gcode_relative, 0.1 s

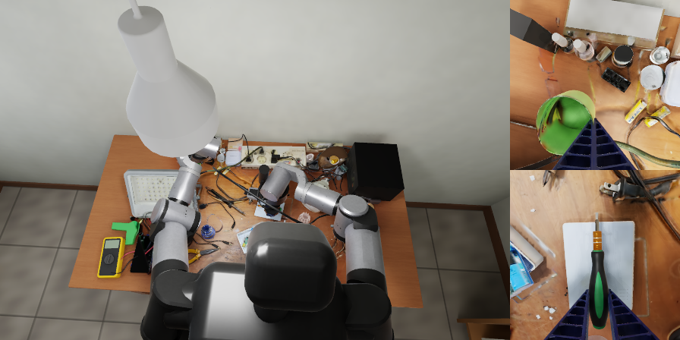R 397 -23 45, 1 7 -100, 98 -20 0, 22. L 567 293 107, 31 20 -93, 24 -96 -12, 2. Camera -20 29 1246, 44 3 -90, 6 -100 0

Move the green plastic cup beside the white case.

T1 G91 G1 X0.4 Y-1.0 Z-4.1 A0.0 B0.0 C0.0 S0.0
T2 G91 G1 X-0.2 Y-5.1 Z11.4 A0.0 B0.0 C0.0 S0.0
